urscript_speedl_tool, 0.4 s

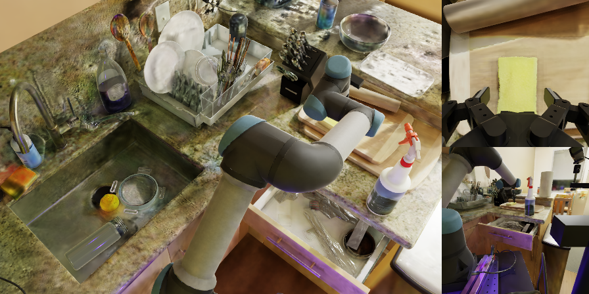R 418 1019 963, 25 94 24, 70 0 -72, 85. Camera 1247, 0 78 62, 100 0 0

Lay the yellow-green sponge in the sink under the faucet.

speedl(in_tool([-0.001, 0.001, 0.033, -0.01, -0.02, 0.02]), a=5)
rq_move(0)
